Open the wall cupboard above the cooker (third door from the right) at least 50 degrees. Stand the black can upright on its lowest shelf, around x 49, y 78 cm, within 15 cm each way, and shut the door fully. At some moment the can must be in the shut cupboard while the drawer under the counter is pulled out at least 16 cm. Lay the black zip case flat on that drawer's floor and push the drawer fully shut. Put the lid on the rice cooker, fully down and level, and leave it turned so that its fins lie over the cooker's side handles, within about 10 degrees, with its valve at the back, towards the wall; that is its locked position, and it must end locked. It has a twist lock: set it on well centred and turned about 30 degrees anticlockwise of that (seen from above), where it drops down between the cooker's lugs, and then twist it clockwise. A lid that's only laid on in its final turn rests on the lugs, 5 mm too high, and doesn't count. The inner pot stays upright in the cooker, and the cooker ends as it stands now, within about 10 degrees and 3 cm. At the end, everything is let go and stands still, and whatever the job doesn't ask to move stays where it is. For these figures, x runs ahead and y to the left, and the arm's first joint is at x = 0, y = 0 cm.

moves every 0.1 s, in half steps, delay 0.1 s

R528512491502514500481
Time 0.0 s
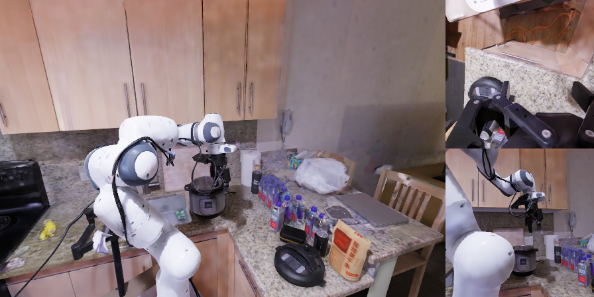C517 R498621471510598482451521585085e431552380

R557526483504526500481
R601546472508548498484
R637562464510562496493
R658572457510574496500
R666578457510578496500
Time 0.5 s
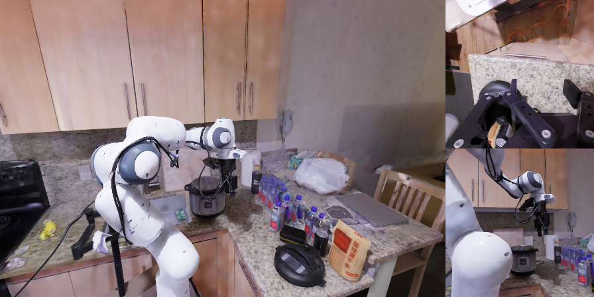C517 R511627467506598483471518594066e433551383

R668578457510580496500
R668578459510580496500
R668576459510582496500
R670572460510582496500
R675570462510582496500
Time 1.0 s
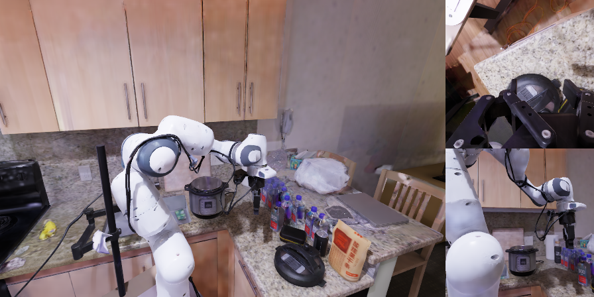C517 R541642457501599489520511597066e447548393

R679570464508582496500
R681570464508582496500
R683572464508582496500
R671568468508576496500
R659562471508570496500
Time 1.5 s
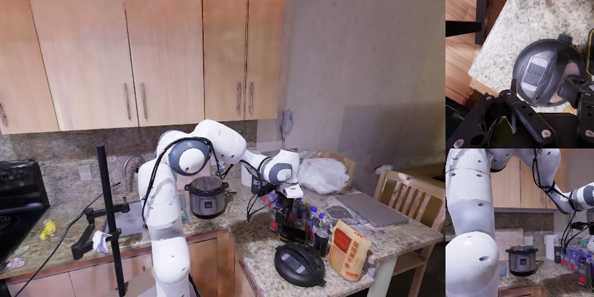C517 R573657447499600496569503572066e470550401

R627546480506554498500
R600534490506542498500
R566516501506528498500
R540502508504518498500
R522494509504510498500
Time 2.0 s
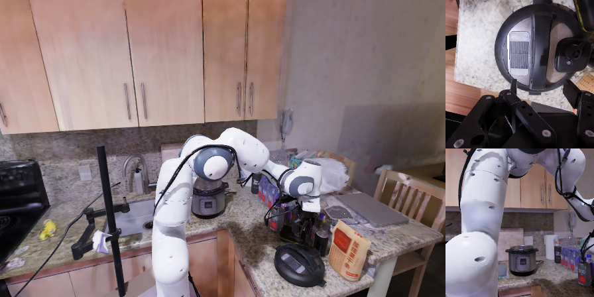C517 R589665443499600498584501554066e485554404

R514490509504508498500
R510492508504506500500
R508494506504506500500
R508496504
R506498502
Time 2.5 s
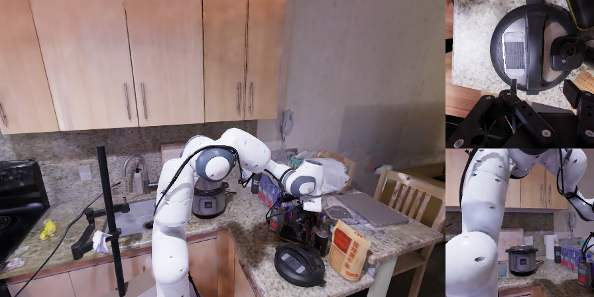C517 R591664444500600500586500552066e486555404

hold
hold
hold
hold
hold
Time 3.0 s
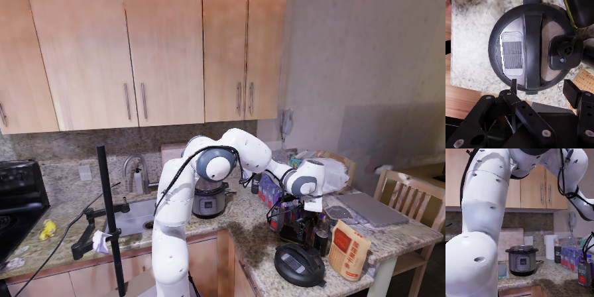C517 R592664444500600500586500550066e487555404

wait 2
R496526504498496500500
R494552508498494500500
R493582512498492500500
R495604512498492498500
R494606506498492498500
R496598500498492498500
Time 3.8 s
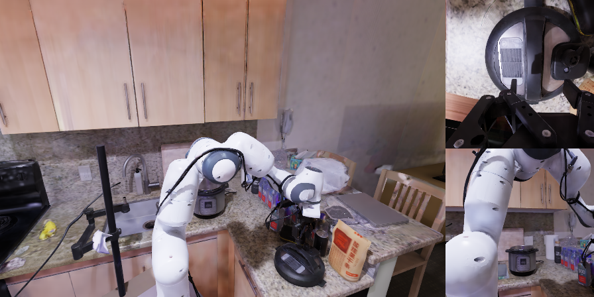C517 R590676447498600501585501552066e491557406

R498578496498494496500
R500562496498494494500
R500538494498494494500
R500520494496494494500
R498506492496494494500
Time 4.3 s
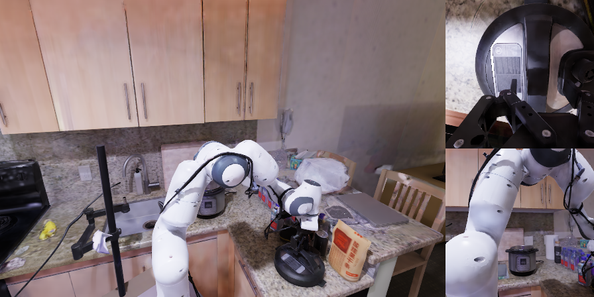C517 R590688447498600501585501552066e497561408

R498500492496494494500
R498500494496494494500
R498500494496494496500
R496500494498496496500
R496500494
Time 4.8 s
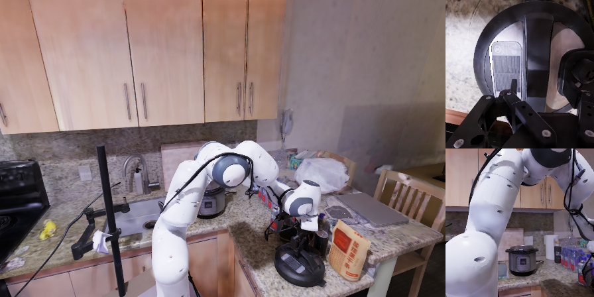C517 R591688447499600500584501554066e497561408

R496498494
R496494494
R496492496
R498494498
R498496498
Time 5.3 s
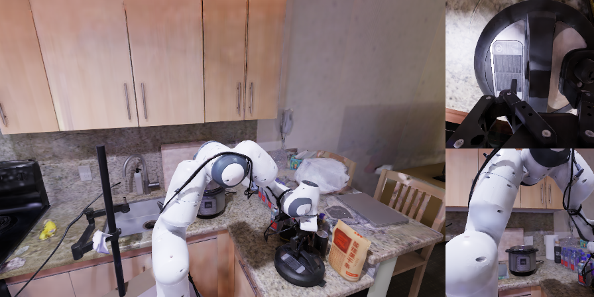C517 R590688446500600500584500554066e496561408

hold
hold
hold
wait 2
R502502502500500500460
R502502502500500500460
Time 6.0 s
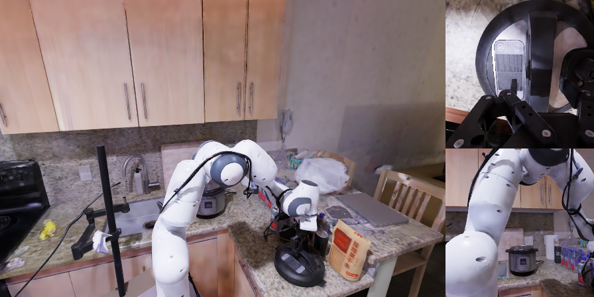C517 R590688446500600500584500554064e496560408

R502502502500500500460
R502502502500500500460
R502502502500500500460
R502502502500500500464
R500502500500500502470
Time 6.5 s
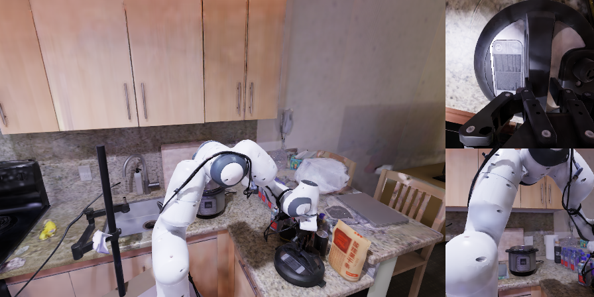C517 R590688446500600500584500554030e495560408

R500502500500500502470
R500502500500500502470
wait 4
R498470500
R494438498
R492394498
R490352498
R480320509502496496490
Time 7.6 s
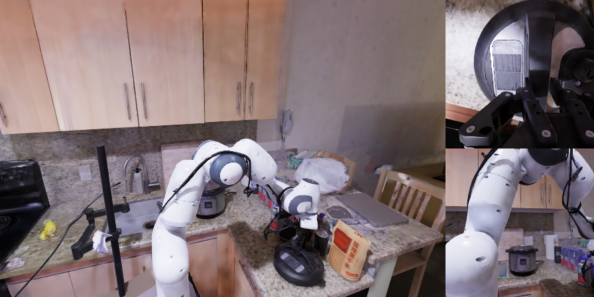C517 R589682445498600498584503555030e492558407

R467304517504490496490
R430318543504474496490
R397340567504462498490
R370366588504450498490
R352388597504444498490
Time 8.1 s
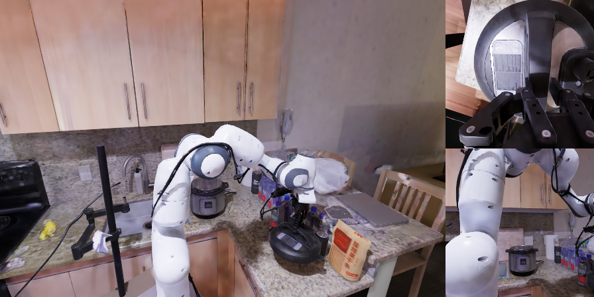C517 R582657452498600499575502566030e480552404

R346400595502440496490
R346402591502438496490
R346406589504438496490
R348408587504438496490
R348414589504438496490
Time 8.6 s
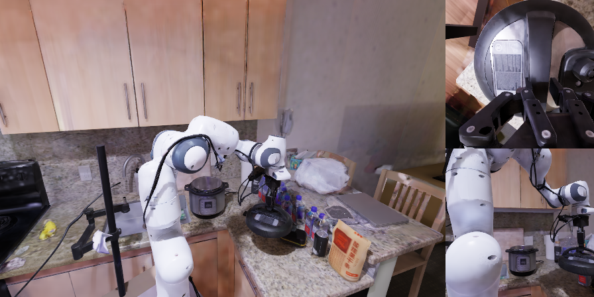C517 R555643473497600498544503590030e464549402

R350418589504436496490
R350426591504436496490
R352432593504436496490
R352438595504436496490
R354442598504434496490
